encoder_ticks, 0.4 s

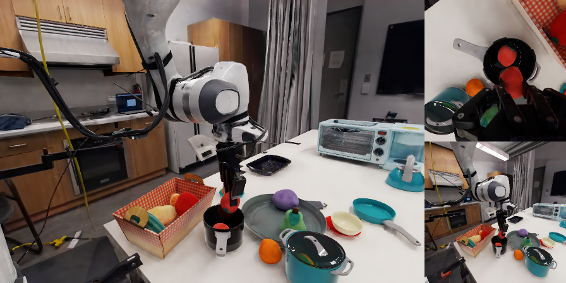R joints -3 10 9 -143 -4 153 32, 472 51 131, 0 0 -100, 39 92 0, 33. Camera 117 -318 433, 60 75 -26, 78 -63 -3
2009,2164,2152,426,2007,3789,2413,33

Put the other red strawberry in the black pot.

2015,2215,2143,437,1987,3828,2427,0
